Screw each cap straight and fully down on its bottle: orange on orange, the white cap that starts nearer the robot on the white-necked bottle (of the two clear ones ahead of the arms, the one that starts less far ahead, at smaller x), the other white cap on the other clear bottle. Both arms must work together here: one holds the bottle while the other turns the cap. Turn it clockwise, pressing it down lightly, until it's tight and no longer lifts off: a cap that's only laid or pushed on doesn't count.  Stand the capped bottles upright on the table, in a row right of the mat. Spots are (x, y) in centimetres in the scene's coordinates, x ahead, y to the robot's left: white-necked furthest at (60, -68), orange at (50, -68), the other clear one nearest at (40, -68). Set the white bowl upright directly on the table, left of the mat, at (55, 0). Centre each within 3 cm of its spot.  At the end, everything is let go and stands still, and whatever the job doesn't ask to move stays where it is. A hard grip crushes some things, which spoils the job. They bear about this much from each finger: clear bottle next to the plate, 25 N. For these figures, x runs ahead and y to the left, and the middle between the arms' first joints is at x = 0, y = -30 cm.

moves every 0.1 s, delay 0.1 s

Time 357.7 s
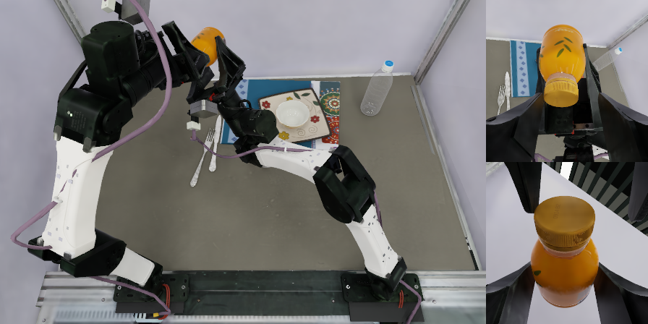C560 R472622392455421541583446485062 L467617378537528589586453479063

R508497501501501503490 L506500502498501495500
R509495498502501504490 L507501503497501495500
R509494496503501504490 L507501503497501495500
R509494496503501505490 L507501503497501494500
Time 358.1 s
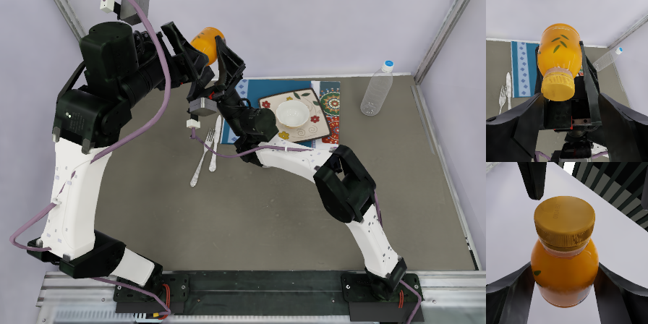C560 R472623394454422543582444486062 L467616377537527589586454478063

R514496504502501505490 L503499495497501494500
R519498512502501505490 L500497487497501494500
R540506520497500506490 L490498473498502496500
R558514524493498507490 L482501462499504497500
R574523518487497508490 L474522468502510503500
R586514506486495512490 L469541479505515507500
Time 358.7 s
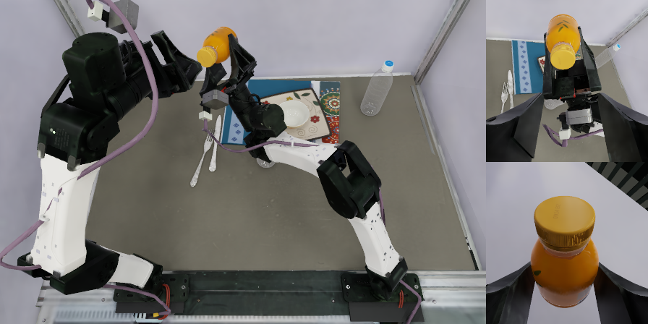C560 R482636406453431555579440492062 L460615367539525589586456475063

R591501491488494517490 L471557495508520511500
R590496485490494520490 L479558506511526512500
R585507486489494520490 L485554510514531513500
R578522491487494518490 L485551509517533513500
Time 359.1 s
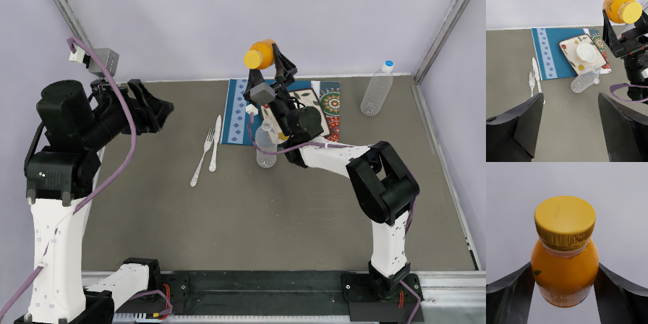C560 R506643408457439567583445503062 L446634363542529586589469467063

R571533494485493516490 L487545505517533512500
R566535493486492515490 L488540501517532512500
R563533492487491514490 L494528499515528509500
R560531491488491514490 L497523498512524506500
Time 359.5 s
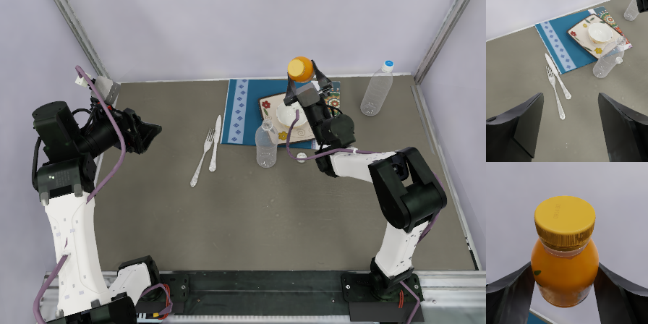C560 R533663412465456582589458515062 L436651365556527578582491444063

R557531491488490513490 L502516499507518501500
R554533492488490513490 L504511501502513498500
R551534492488489512490 L505508502498509495500
R550537493487489511490 L504507503496506494500
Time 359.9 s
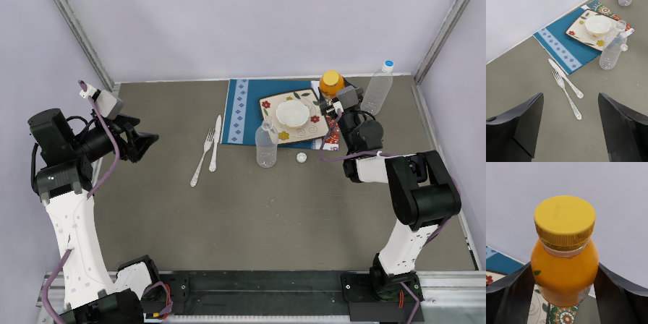C560 R553677414468468589593470523062 L436653364563524574576503435063

R548543495486488510490 L503507503494504493500
R547552498483488509490 L503507502493504492500
R545558498482488508490 L503507502493503492500
R544556499482487508490 L503507502493503491500
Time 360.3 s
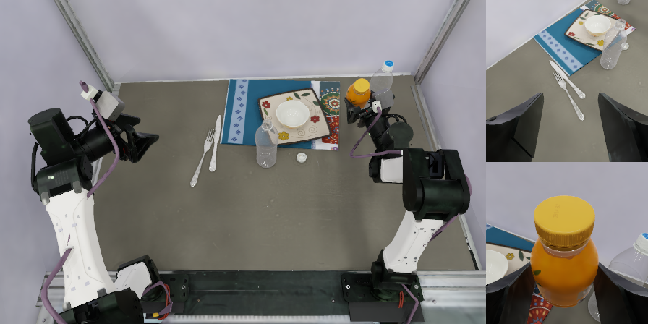C560 R577695415468485594595487530062 L436653365564523573574506433063

R543550501484487507490 L503507502492503491500
R544544504486488506490 L503507502492503491500
R532541504491489504490 L502508502492503491500
R519543502494490503490 L502508502492503491500
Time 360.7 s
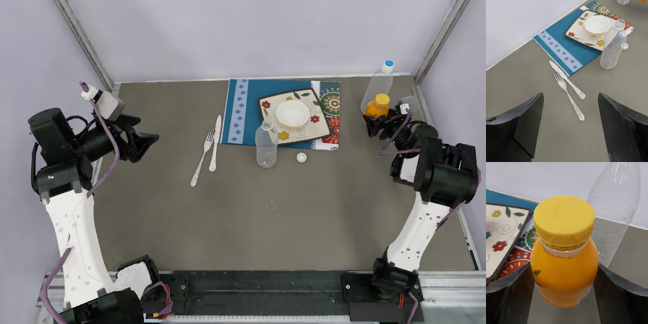C560 R593712416466501594594502534062 L436653365564523573574506433063

R502539500499490501490 L503508502492503491500
R494531500503492499490 L503508502492503491500
R492512501508493497490 L503508502492503491500
R494501503510495496490 L502508503492502491500
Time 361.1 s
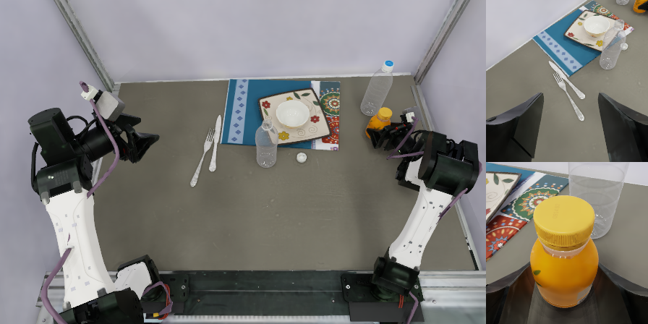C560 R598729416461508592592510538062 L437653364565523573574506433063

R494502501507496497490 L502508503492502492500
R494504500505497498490 L502508503492502492500
R495503500503497499490 L502508503492502492500
R496503499503498499490 L502508503492502491500
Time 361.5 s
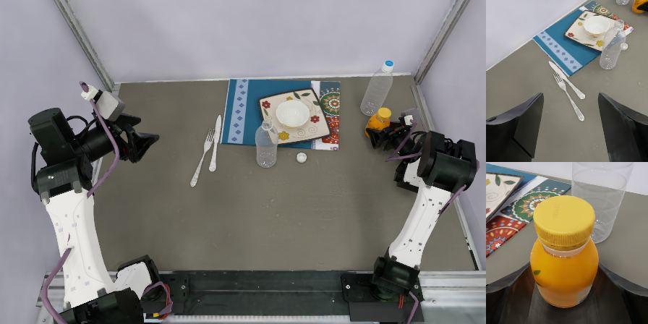C560 R597729416460504592592506540062 L437653364565523573574506433063

R496503499 L502508503492502491500
R495503499 L502508503492502492500
R495503499 L502508503492502492500
R496503499 L502508502492502492500
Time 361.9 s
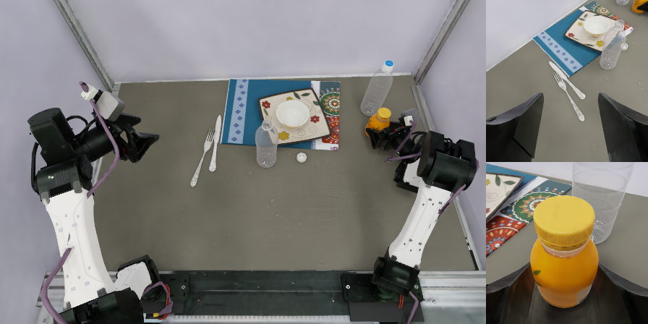C560 R597729416460503591591505540062 L437653364565523573574506433063

R496503499 L502508502492502491500
R496503499 L502508502492502491500
R496503499 L502508502492502491500
R496503499 L502508502492502492500
R496503499 L502509503492502492500
R496503499 L502508502492502492500
R496503499 L502507502492502492500
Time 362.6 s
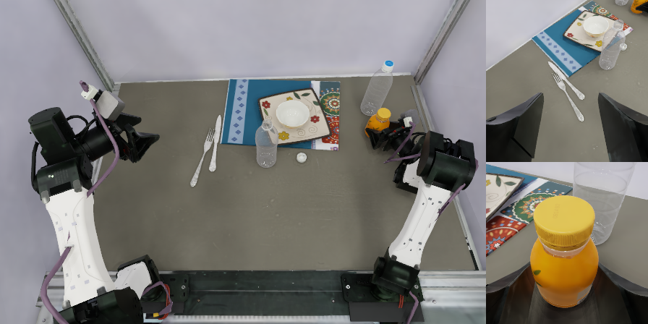C560 R597729416459502591591504540062 L437653365565523572573505432063

R497503499 L502507501493502492500
R497503499 L502507501493502493500
R497503499 L502506501493501493500
R497503499 L502506501493501493500
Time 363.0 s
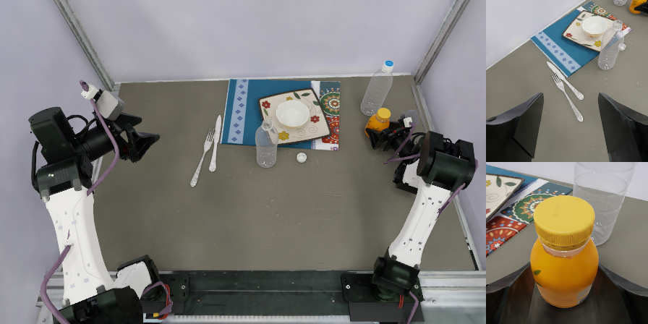C560 R597729416459501591591503541062 L437653365566523572573505432063

R497503499 L502506501493501493500
R497503499 L502506501493501493500
R497503499 L502506501493501493500
R497503499 L501506501493501493500
R497503499 L501506501493501493500
R497503499 L501506501493501493500
R498503499 L502506501493501493500
R498503499 L502506501493501493500
R498503499 L502506501494501494500
R498503499 L502505500495501494500
R498503499 L502505500495501495500
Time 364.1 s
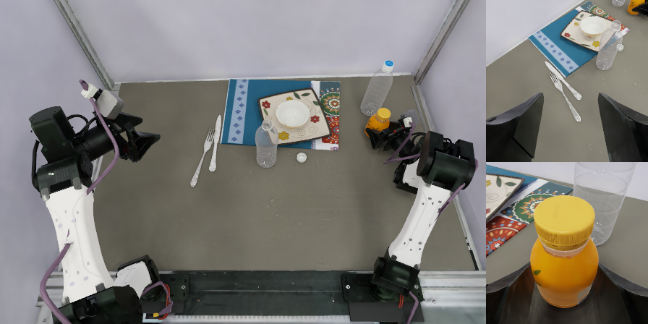C560 R597729416459501591591503541062 L437654365566523571573502431063

R498503499 L502504500495501495500
R498503499 L502504500495501495500
R498503499 L501504500495501495500
R498503499498499501526 L501504500495501495500
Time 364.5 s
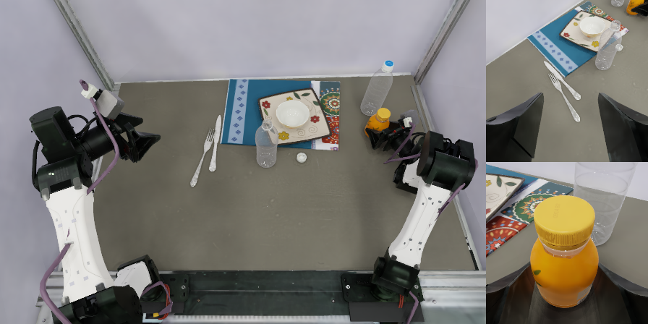C560 R597729416459501591591503541062 L437654365567523571573502431063

R498503499498499501526 L501503500496501495500
R498503499498499501524 L501504500495501496500
R503492502503501499500 L501503500496501496500
R508481504507503497500 L501504500496501496500
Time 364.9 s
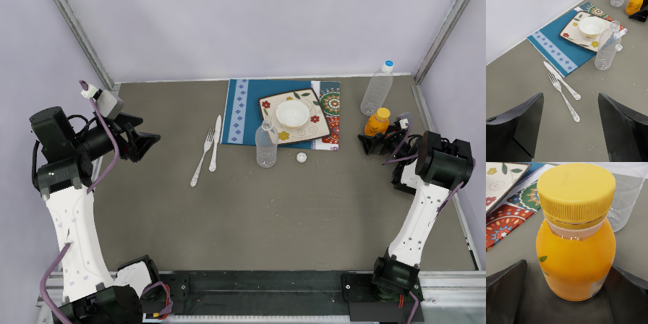C560 R594734415456507590590510543086 L437654365567523571573501431063

R508482504507503497500 L501503500496501496500
R508482504507503497500 L502503500496501496500
R508482504507503497500 L502503500496501496500
R508482504507503497500 L501503500496501496500
R513478494506503497500 L501503500496500496500
R517475485505502496500 L501503500496500496500
R521469467502502495500 L501503500496500496500
R525463454500502494500 L501503500496500496500
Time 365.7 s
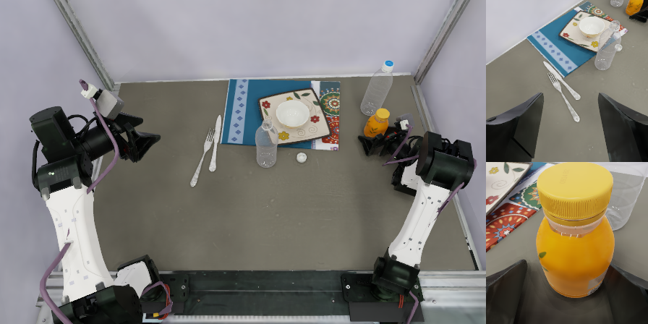C560 R595734411456508589590511543086 L437654365567523571572501431063

R505460448498501492500 L501503500496500496500
R481461448496500489500 L501503500496500496500
R451471452492499489500 L500503500496500496500
R434479457489499489500 L500503500496500496500
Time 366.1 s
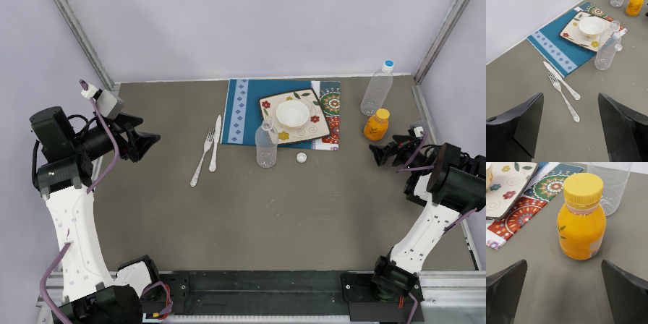C560 R593722394458515589591509541086 L437654365567523571573501431063

R428486468487502489500 L501503500496500496500
R430492475484505489500 L501503500496501496500
R434496489482509489500 L501503500496501497500
R437500498481511489500 L501503500497501497500
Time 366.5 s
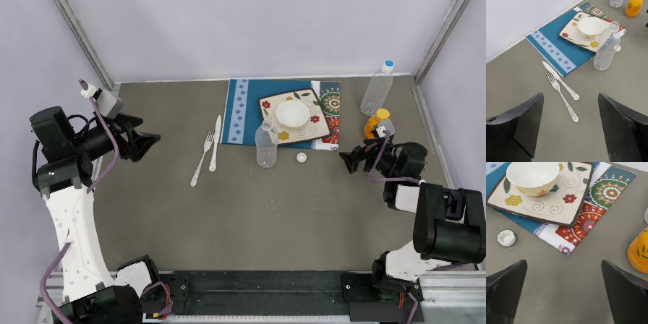C560 R563713386452527584587505548086 L437654365567523571573500431063

R442500513480513489500 L501503500497501497500
R445492526483515489500 L501502499497501497500
R458500530487515490500 L501502499497501497500
R468516526489514492500 L501503499497501497500
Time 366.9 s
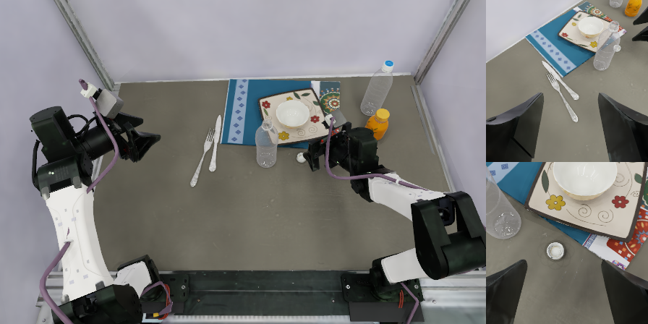C560 R537712389455546577588505548086 L437654365567523571573499431063

R491532516493513494500 L502503500497501497500
R503534511497511496500 L502503500497501497500
R508517512503509499500 L501503500497501497500
R505505513507507501500 L501503500497500497500
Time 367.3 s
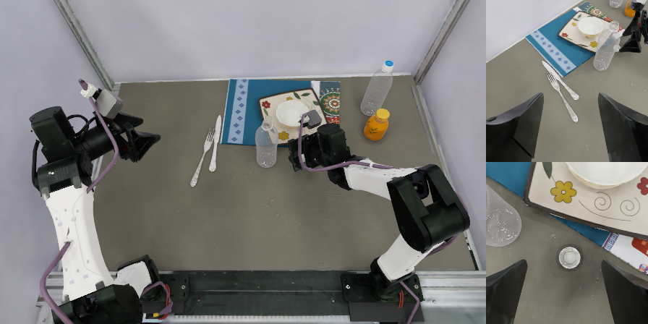C560 R534725390464558573591504542086 L437654365567523571573499431063

R503499512508505502500 L501503500497500497500
R502496511508504502500 L501503500497501497500
R502494510507504502500 L501502500497500497500
R502492509507503502500 L501502500497500498500
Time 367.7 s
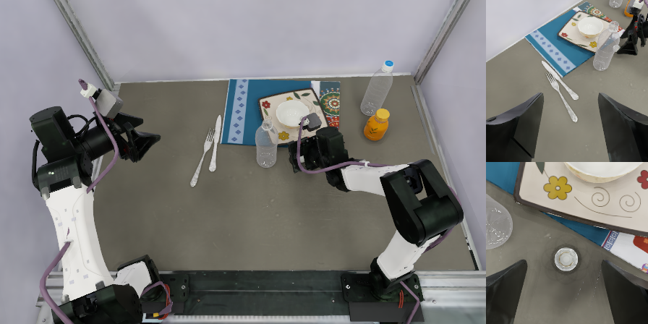C560 R534729391466558574592504540086 L437654365567523571573499431063

R502491509506503502500 L501502500497501498500
R502492508506503501500 L500502500498500498500
R503493507505503501500 L500502500498500498500
R503493507505503501500 L501502500498501498500
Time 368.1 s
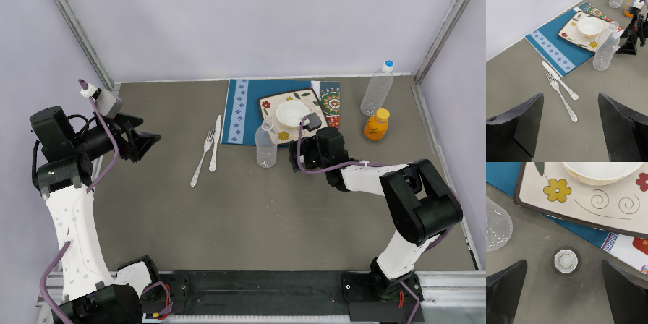C560 R534728391465557575592504540086 L437654365567523571573499431063

R503493507505503501500 L501502500498500498500
R503493507505503501500 L500502500498500498500
R503493507505503501500 L501502500498500498500
R503494506505503501500 L500502500498500498500
R502495505504502501500 L501502500498500498500
R501497503 L500502500498500498500
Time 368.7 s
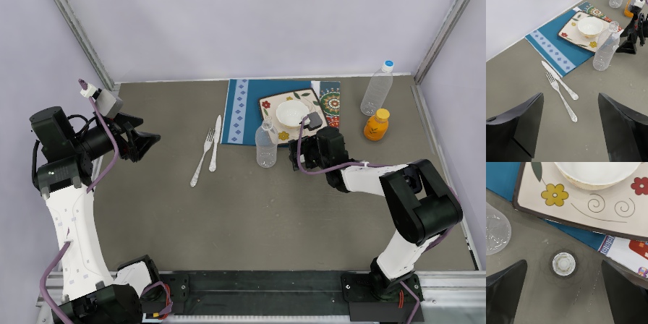C560 R535727392466554577592503538086 L437654365567523571573499431063

R501497503 L500502500498500498500
R501498502 L500502500498500498500
L500502500498500498500
L501502500498500498500
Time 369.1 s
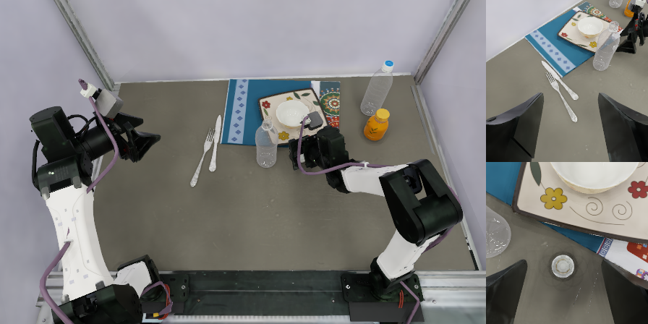C560 R534727393466553578592503538086 L437654365567523571573499431063

L501502500498500498500
L501502500498500498500
L500502500
L500502500
hold
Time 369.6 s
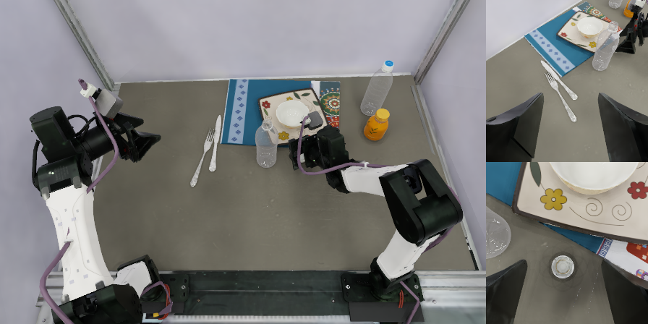C560 R534727393466553578593503538086 L437655365567523570573498431063

hold
hold
hold
R500504499499500500460
R500506499499500500460
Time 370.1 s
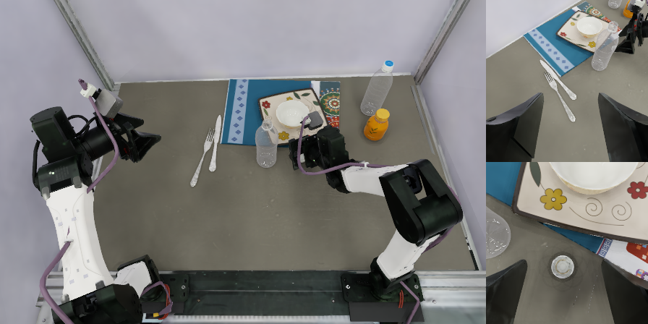C560 R535727393466553578593503538081 L437655365567523570573497432063

R499509499500500500471
R499511499
R499509499
R499507500
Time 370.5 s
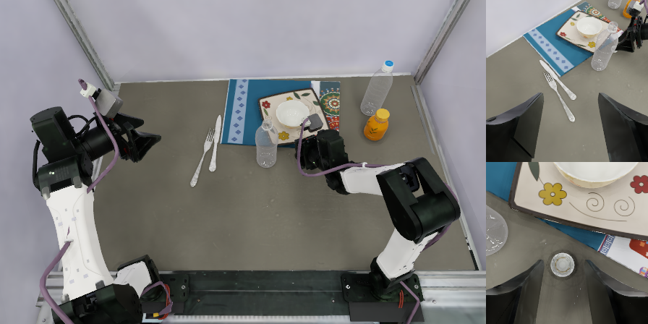C560 R535730392467554578593503537047 L437655365567523570573496432063

R498506501
R498507502
R498508501
R498505501
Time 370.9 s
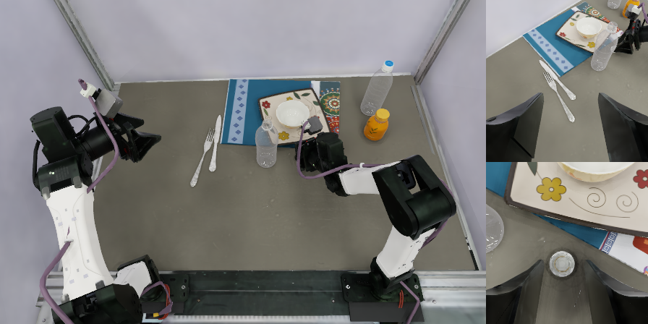C560 R535732392467553578593503537047 L437655365567523570573496431063

R498504501
R498505501
R498505501
R498508500
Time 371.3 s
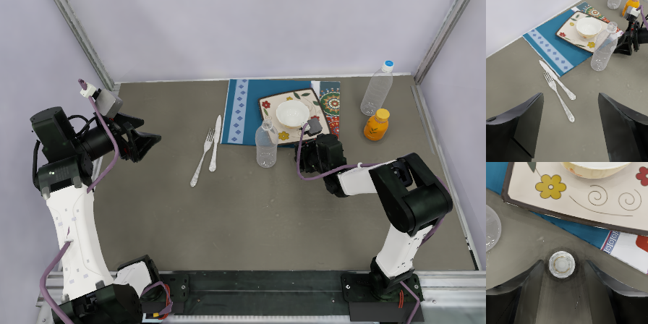C560 R535734393467553578593503537047 L437655365567523570573496431063

R498507501
R498505501
R498506500
R499508499
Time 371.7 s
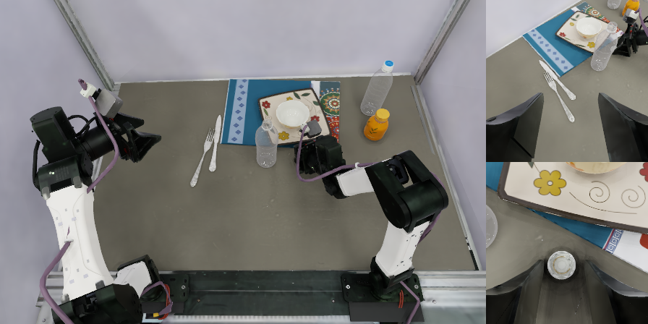C560 R535736393467552579593503537047 L437655365567523570573496431063

R499509499
R499511498
R500513496497500499500
R501513495496500499500
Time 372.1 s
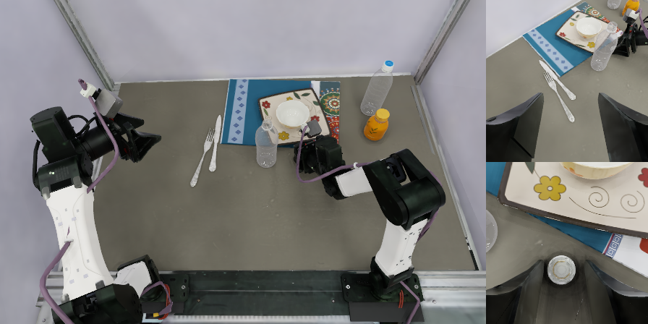C560 R534736394466550580593503537047 L437655365567523570573496431063

R500500500500500500500
R500500500
hold
hold
R500501500500500500471 L500500500500500500494
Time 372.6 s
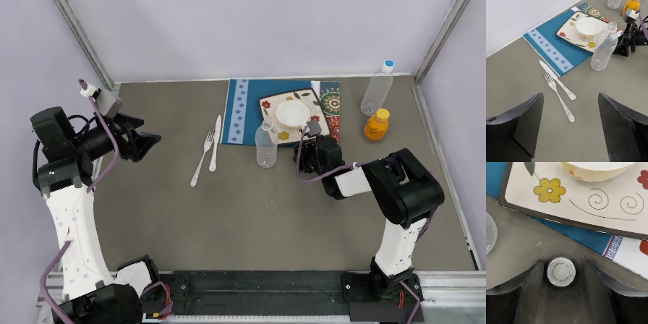C560 R534736394466549580593503537047 L437655365567523570573496431063

R500500500500500500471 L500500500500500500494
R500501500500500500479 L500500500500500500495
R500501499500500500490
R500501499500500500490
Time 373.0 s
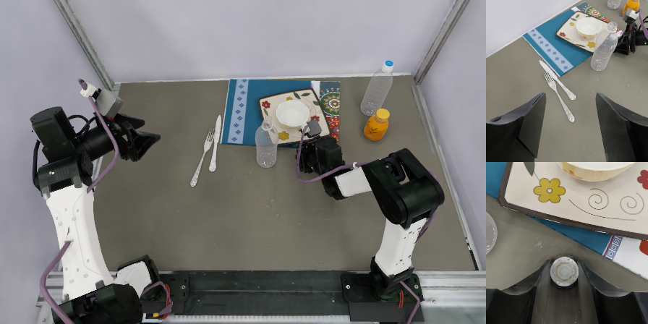C560 R534736394466549580593503537029 L437655365567523570573496431057

R500501500500500500490
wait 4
R500489500
R500477500
R497455495498501506490
